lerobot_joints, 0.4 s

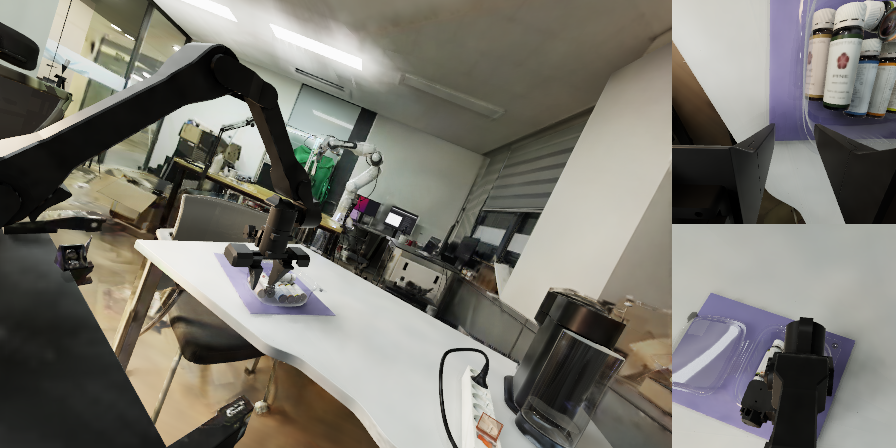R joints 2 125 87 -44 -1 -76, 434 13 54, 13 2 -99, 97 -22 13, 35. Camera -10 -404 305, 83 55 -9, 54 -75 39
{"j1.pos": 1.6, "j2.pos": 125.4, "j3.pos": 87.1, "j4.pos": -44.0, "j5.pos": -0.6, "j6.pos": -75.7, "grip.pos": 41}

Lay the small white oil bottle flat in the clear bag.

{"j1.pos": 0.3, "j2.pos": 121.4, "j3.pos": 80.3, "j4.pos": -42.2, "j5.pos": -0.5, "j6.pos": -76.6, "grip.pos": 42}
